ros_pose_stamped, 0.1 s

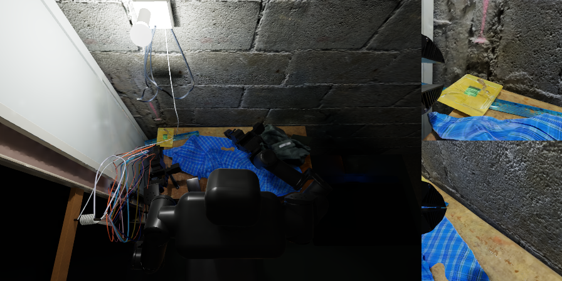R 478 -30 143, 56 48 -68, -52 -44 -73, 0. L 414 358 77, 94 13 -32, -28 -23 -93, 28. Camera -36 55 1306, 37 0 -93, -1 -100 -1
right_pose: {position: {x: 0.4782, y: -0.0297, z: 0.1427}, orientation: {x: -0.831, y: 0.386, z: -0.166, w: 0.364}}
right_gripper: {position: 0.0000}
left_pose: {position: {x: 0.4141, y: 0.3581, z: 0.0771}, orientation: {x: -0.662, y: 0.471, z: -0.423, w: 0.401}}
left_gripper: {position: 0.0282}

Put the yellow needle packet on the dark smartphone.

right_pose: {position: {x: 0.4782, y: -0.0298, z: 0.1425}, orientation: {x: -0.831, y: 0.386, z: -0.166, w: 0.364}}
left_pose: {position: {x: 0.4108, y: 0.3670, z: 0.0560}, orientation: {x: -0.655, y: 0.510, z: -0.380, w: 0.409}}
left_gripper: {position: 0.0280}
